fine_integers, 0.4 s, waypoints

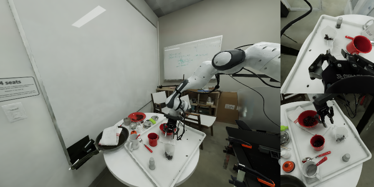R 563 -71 98, 2 63 -78, 100 0 2, 48. Camera 391 557 658, 55 -79 -26, -83 -55 -7
56258,-7066,9762,-18263,-18488,-6675,4781

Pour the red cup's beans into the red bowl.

63391,-11492,12045,-22005,-14650,-7906,4803
